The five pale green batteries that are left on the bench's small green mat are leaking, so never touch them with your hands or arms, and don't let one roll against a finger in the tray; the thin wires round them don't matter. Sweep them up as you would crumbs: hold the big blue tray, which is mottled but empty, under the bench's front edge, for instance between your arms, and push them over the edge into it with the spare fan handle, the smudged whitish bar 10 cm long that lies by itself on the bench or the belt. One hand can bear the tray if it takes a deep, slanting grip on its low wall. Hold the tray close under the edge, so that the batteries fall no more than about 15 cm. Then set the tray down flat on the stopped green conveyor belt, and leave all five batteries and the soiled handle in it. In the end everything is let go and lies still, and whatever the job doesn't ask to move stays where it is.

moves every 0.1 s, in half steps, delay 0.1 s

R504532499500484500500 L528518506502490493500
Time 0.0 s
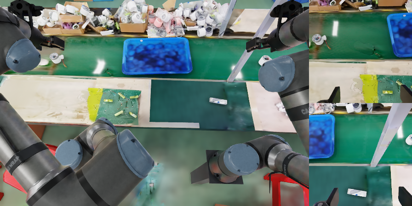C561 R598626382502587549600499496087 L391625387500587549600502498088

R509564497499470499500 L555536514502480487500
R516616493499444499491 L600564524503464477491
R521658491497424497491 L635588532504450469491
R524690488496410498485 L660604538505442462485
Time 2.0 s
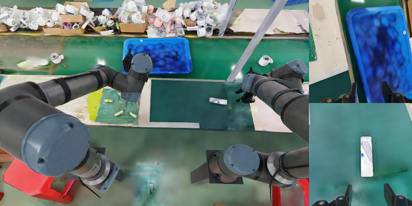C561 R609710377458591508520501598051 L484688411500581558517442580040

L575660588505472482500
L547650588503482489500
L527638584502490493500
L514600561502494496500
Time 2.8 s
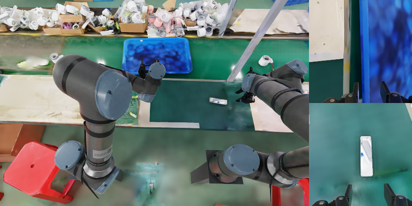C561 R609710377458591508520501598051 L496716427499580560499440580036

L500502503
hold
hold
hold
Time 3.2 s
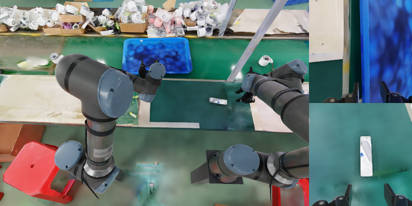C561 R609710377459591508521500598051 L496717428499580560498440580036

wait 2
R491520503 L496514507500500500494
R481542507 L493534515499500501494
R470564509 L492554529499500501493
R463578510 L492568541
R460582510 L494572549
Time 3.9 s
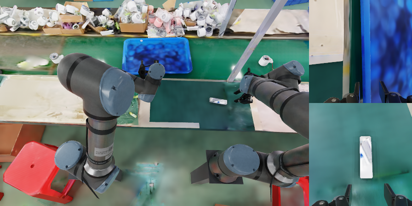C561 R607714378459591508520500598051 L495720429499580560498440580031

R462584509 L497572552
R466576508 L497560544
R469570505 L499548534
R474556505 L499536525
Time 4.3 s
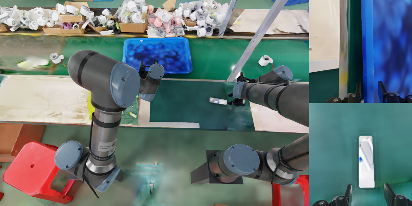C561 R603724379459591508520500598051 L495727435499580560499440580029

R480546502 L500526517
R486530502 L500518511
R492520500 L500512508
R494512500 L500508506
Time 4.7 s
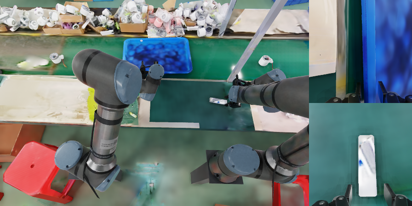C561 R600729379459591508520500598051 L495731437499580560499440580029

R499506499 L500506503
R499504499 L500504503
hold
hold
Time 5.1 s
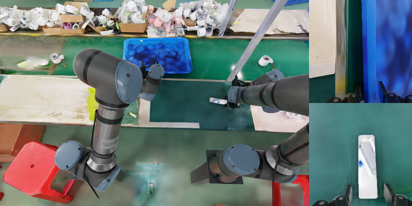C561 R600730379459591508520500598051 L495731438499580560499440580029

hold
hold
R500500500500502500460 L500502500
R500498500500502500460 L500504500
R500498500500502500460 L500506503500500500493
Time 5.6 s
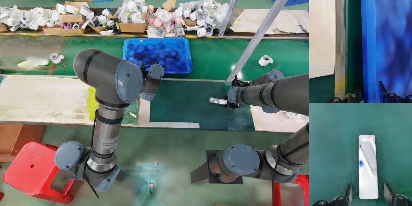C561 R600730379459591508521501598051 L495731438499580560499440580029

L500508503500500500493
R501498501500500500460 L499508501500500500472
R501498501500500500472 L497508500500500500472
R501498501500500500473 L499506499500500500475
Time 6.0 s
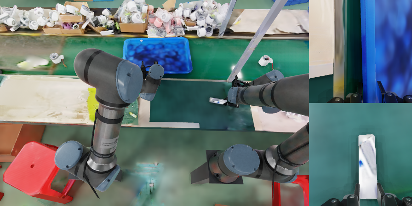C561 R600730379459591508521501598028 L495732438499580560499440580023

R501500501500500500473 L499504499500500500479
R501480501 L500480497500500500483
R500460500 L499460493500500500483
R500432500 L499436484500500500483
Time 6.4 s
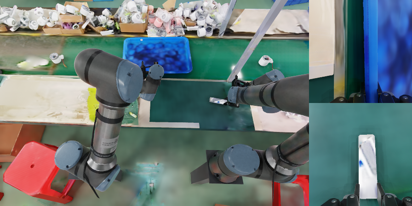C561 R600730379459591508521501598028 L495732438499580560499440580017

R500410500 L501414477
R500404500 L501428480
R500404500 L500448483
R500430500 L500468489
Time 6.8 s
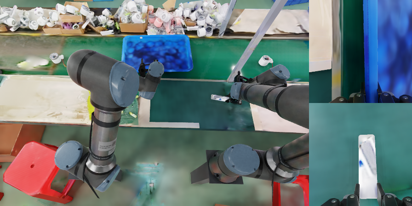C561 R600720380459591508521501598028 L495724436499580560499440580017

R500452500 L500482494
R500474497 L500488497
R500488497 L500492500
R500494500 L500494500
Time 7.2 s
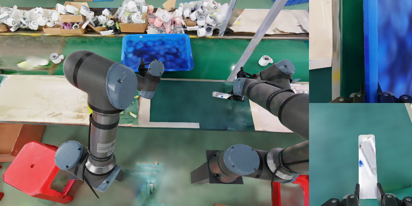C561 R600713379459591508521501598028 L495722435499580560499440580017

R500498500 L500496500
hold
hold
hold
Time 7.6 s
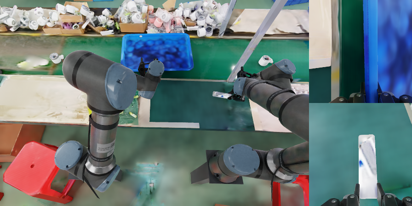C561 R600713379459591508521501598028 L495721435499580560499440580017

hold
L499500467
L497500436
L496500382500502500490
L493498339
L493498303
L490496283500504500490
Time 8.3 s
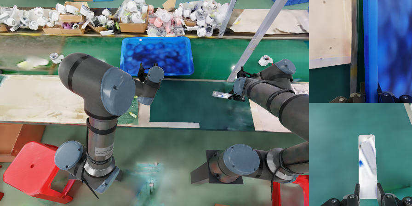C561 R600713380459591509521501598028 L495721423500580560499440580017

L491496272
L488496266
L488496263497504500490
L488498263
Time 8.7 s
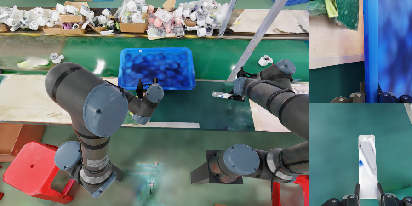C561 R600713380459591508521501598028 L494721396500580560500440580017

L488498263
L487500262
L487500262500502500490
L487500262
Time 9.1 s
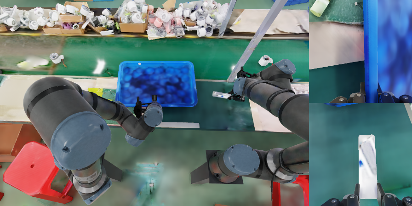C561 R600713379459591508521501598028 L493720367501581559501441581017

L487498262
L488498263
L488498263
L488500263501502501490
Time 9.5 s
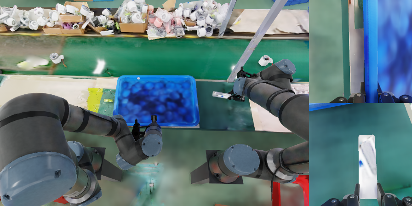C561 R600713379459591508521501598028 L492720338502581559501441581017

L488500263
L488500263
R470492506 L491498263
R440484513 L491498263
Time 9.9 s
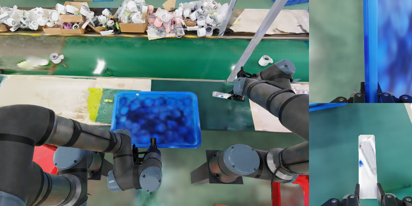C561 R600713379459591508521501598028 L491720310502581559502441581017

R396472521 L489496268
R361464527 L489498271
R338456532 L490500289
R322452533 L491500305
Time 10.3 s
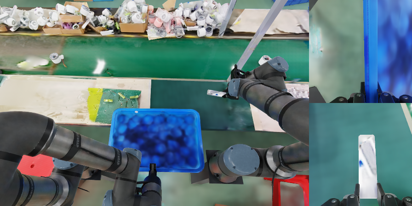C561 R589710382459591508521501598028 L491720281502580559502441580017

R315450535 L492518337
R311450536 L494536363499500501490
R309450537 L494572404
R308448539 L496604438496500501490
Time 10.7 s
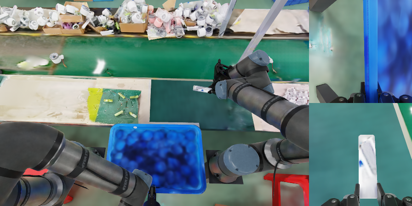C561 R568705386459591508521501598028 L490722261502580559502441580017

R308448539 L497628465493500501490
R307448537 L499646482493500501490
R308450536 L494648500493498501490
R308450536 L493646513493498501490
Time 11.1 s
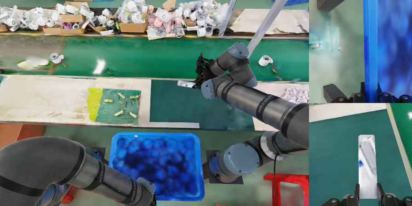C561 R545699391459591508521501598028 L490735255502582557502443582017

R308452536501498501490 L487616545494490500490
R308456536501496501490 L484586573496484501490
R309464537501494501490 L479552606496478501490
R309472537500490500490 L475526628496472501490
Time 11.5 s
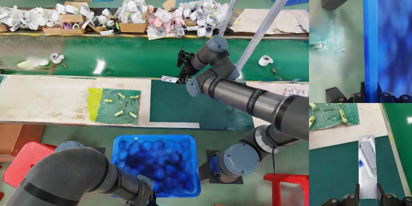C561 R522693395459591508521501598028 L489750259500583555499445583017

R311484536500488500490 L474510644496468501490
R312492535500484500490 L472502651499466501490
R317504533500480500490 L472496653497466500490
R319512533500478500490 L470494655499466501490
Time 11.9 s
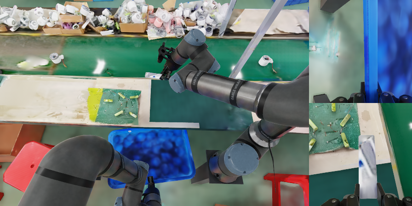C561 R500690400458591506516501599028 L487752275493584553488446583017

R334520531500476500490 L472492648499468501490
R346524527500476500490 L474492641499470501490
R388520518500482500490 L480494604499478501490
R426514512500488500490 L484496570499484501490
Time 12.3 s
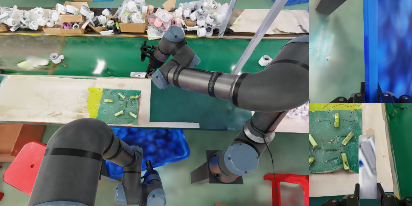C561 R480692404458591502507501600028 L484751293486585551477447582017

R459508506500494500490 L490498539500492500490
R477504502 L494500520
R489502500 L495500510
R494502500 L497500506
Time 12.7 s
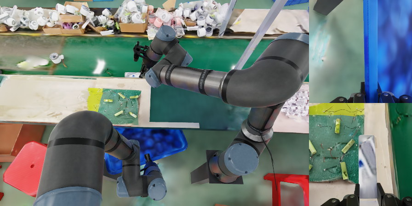C561 R473693405458591501503501600028 L483751299484585550473447581017

hold
hold
hold
hold
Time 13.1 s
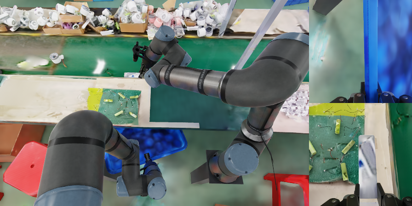C561 R473694405458591501503501600028 L482751300484585551473447580017

hold
R509528495
R516560488
R529610478
R539650471
R539666471
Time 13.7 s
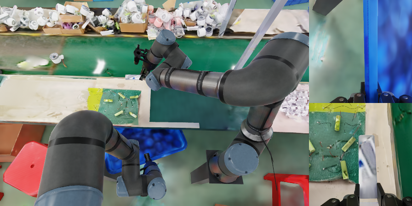C561 R474700404457591501503501600028 L482751300484585551473447580017

R536670474
R526650475
R518628478
R511588454
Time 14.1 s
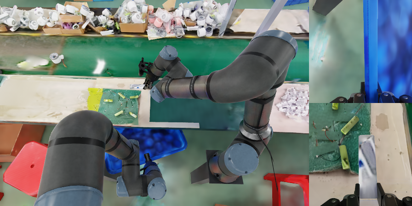C561 R478719400457591501503501600028 L482751300484585551473447580017

R506558431
R501532405
R500516387
R499506377
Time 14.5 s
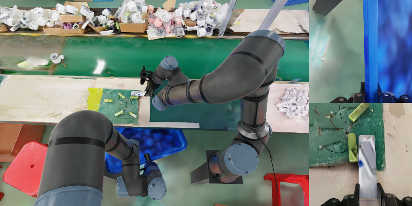C561 R479728393458591501503501600028 L482751300484585551473447580017

R498500370
R498500367
R498498367
R498498367
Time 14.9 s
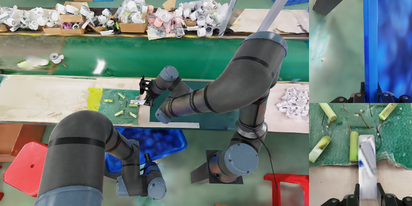C561 R478729378458591501503501600028 L482751300484585551473447580017

R498498367
R498498370
R498498373
R499498383
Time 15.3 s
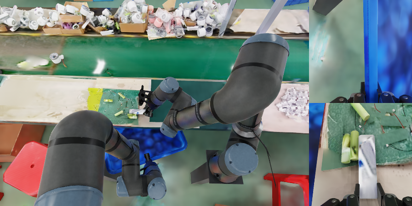C561 R478729362458591501503501600028 L482751300484585551473447580017

R500498392
R500498401
R498496408
R499472429
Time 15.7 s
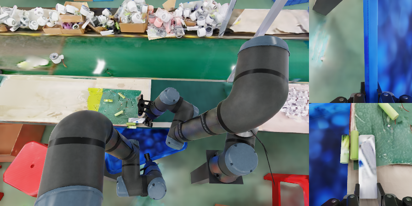C561 R477729348458591501503501600028 L482751300484585551473447580017

R500448448
R496430482
R491420508
R474432560
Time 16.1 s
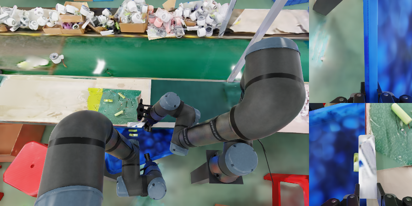C561 R477724342458591501503501600028 L482751300484585551473447580017

R460446604
R447462647
R437474675
R439484674
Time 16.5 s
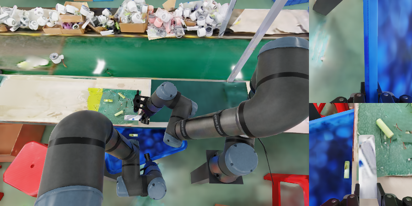C561 R472717352458591501503501600028 L482751300484585551473447580017

R445488663
R461494619
R478496579
R489498544
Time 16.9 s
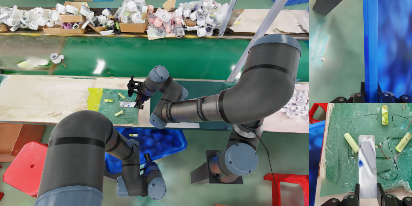C561 R465715370458591501503501600028 L482751300484585551473447580017

R497500523
R500500511
R500500506
hold
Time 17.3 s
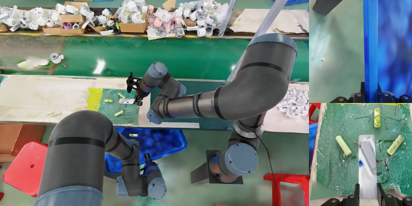C561 R464715374458591501503501600028 L482751300484585551473447580017

hold
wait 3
R494504531
R488508563
R477514618
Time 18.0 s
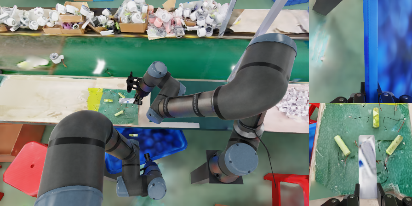C561 R464715376458591501503501600028 L482751300484585551473447580017

R469520662
R467528675
R469534673
R477556632
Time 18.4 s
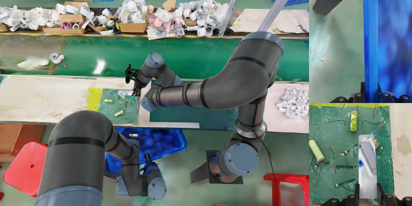C561 R461717392458591501503501600028 L482751300484585551473447580017

R485576592
R491572537
R494562494
R496542446
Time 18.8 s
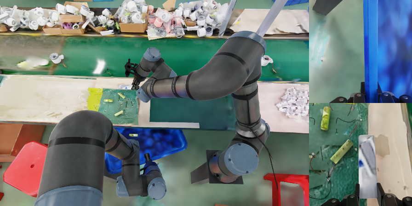C561 R459724404458591501503501600028 L482751300484585551473447580017

R495526411
R495514384
R494504371
R495500364
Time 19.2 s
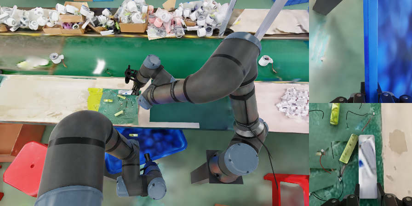C561 R458729396458591501503501600028 L482751300484585551473447580017

R495498361
R495498358
R495498358
R495498358
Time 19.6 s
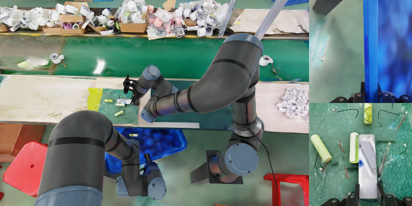C561 R458729379458591501503501600028 L482751300484585551473447580017

R495498358
R495496364
R496498368
R498498381
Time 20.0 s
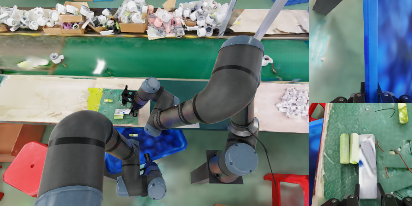C561 R457729362458591501503501600028 L482751300484585551473447580017

R497498390
R497492401
R497488409
R498458433
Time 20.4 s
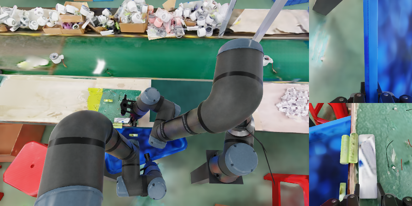C561 R457729349458591501503501600028 L482751300484585551473447580017

R500430456500498500490
R510420499500488500490
R520420536500480500490
R539436590501462501490
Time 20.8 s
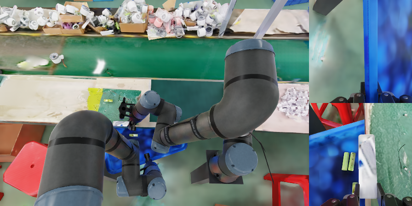C561 R457723343458591500502501600028 L482751300484585551473447580018

R554452636501448501490
R560466650501444501490
R560476650501444501490
R545486612500458500490
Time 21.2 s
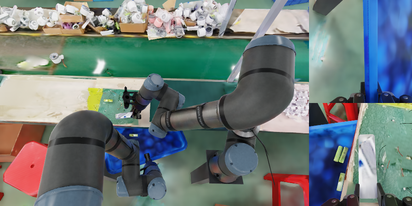C561 R462716356459591493483500599028 L482751300484585551473447580018

R531492576499472501490
R517496541499484501490
R508498520500492500490
R504498510
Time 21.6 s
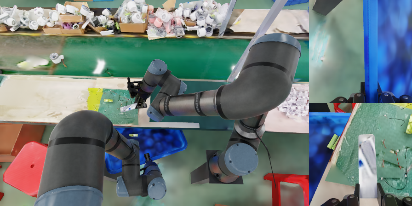C561 R467715367460591487470500595028 L482751300484585551473447580018

R501500504
hold
hold
hold
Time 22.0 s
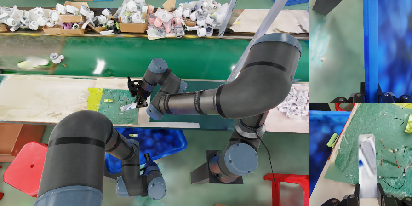C561 R467715368460591486468500595028 L482751300484585551473447580018

hold
R477502522500502500490
R452504545500504500490
R413508583499508501490
R384514613499510501490
R362516636500512500490
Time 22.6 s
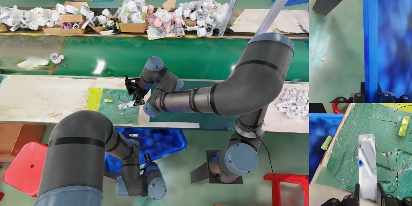C561 R462715373460591487470500595028 L482751300484585551473447580018

R349518649500512500490
R359526639500512500490
R374534625500510500490
R410556588500508500490
